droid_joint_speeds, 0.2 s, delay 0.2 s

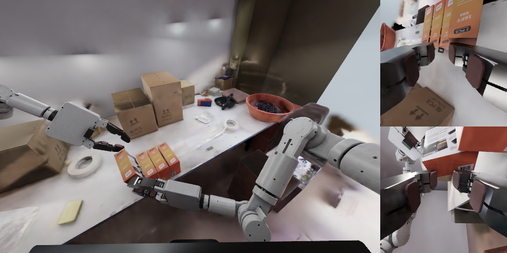R joints -19 94 124 107 117 68 -139, 327 248 121, 23 97 -1, 0 -2 -100, 45. L joints -21 25 23 -73 34 -81 -37, 512 338 169, 8 -73 -68, -53 55 -65, 45. Torso joints 121. Base. Camera 56 2 639, 79 1 -62, -1 -100 -2

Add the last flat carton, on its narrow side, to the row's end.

[-0.09, 0.03, -0.01, -0.02, 0.06, 0.06, -0.07, 0.55, 0.07, -0.08, -0.01, -0.10, 0.00, 0.12, 0.02, 0.56, 0.000, 0.000, 0.000, 0.00]
